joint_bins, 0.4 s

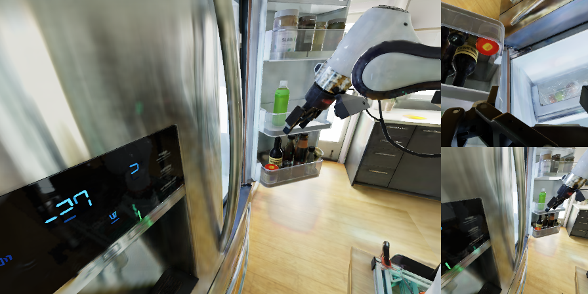R joints -10 -38 -7 -131 -5 122 4, 443 -151 392, 46 -15 -87, 33 94 2, 88. Camera 322 455 607, 52 -74 -43, -82 -57 -3

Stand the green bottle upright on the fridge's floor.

109 129 123 127 116 180 135 255
